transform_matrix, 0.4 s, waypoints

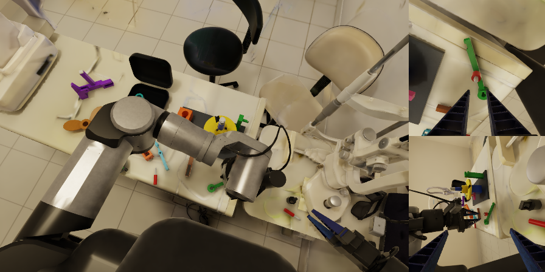R 241 -300 156, 53 79 -32, -6 -34 -94, 102. L 272 -45 61, 3 4 -100, -89 -45 -4, 29. Camera 163 0 786, 32 10 -94, 31 -95 0
right matrix: 0.847 -0.063 0.528 0.241 -0.516 -0.337 0.787 -0.300 0.128 -0.939 -0.318 0.156; gripper: 0.102
left matrix: 0.450 -0.893 0.026 0.272 -0.893 -0.449 0.041 -0.045 -0.025 -0.042 -0.999 0.061; gripper: 0.029

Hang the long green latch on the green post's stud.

right matrix: 0.848 -0.075 0.525 0.241 -0.517 -0.340 0.786 -0.301 0.119 -0.937 -0.327 0.155; gripper: 0.103
left matrix: 0.635 -0.772 0.018 0.267 -0.773 -0.634 0.026 -0.039 -0.009 -0.031 -0.999 0.056; gripper: 0.035
